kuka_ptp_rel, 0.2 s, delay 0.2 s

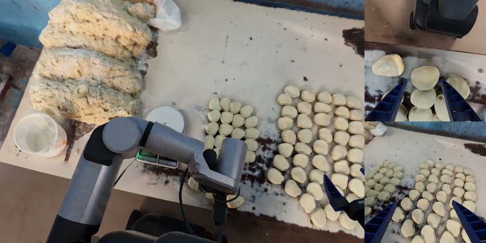R joints 34 -60 -58 -124 76 -62 64, 341 -408 212, 76 32 -57, 39 -92 0, 102. L joints -98 21 -79 -94 -81 -78 -13, 227 -89 38, -19 -4 -98, -19 98 -1, 63. Camera 191 19 892, 28 7 -96, 24 -97 0

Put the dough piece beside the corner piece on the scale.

L: PTP_REL {A1 0.07, A2 -0.10, A3 -0.08, A4 -0.02, A5 -0.09, A6 0.15, A7 -0.17}
L: GRIP(53.6)
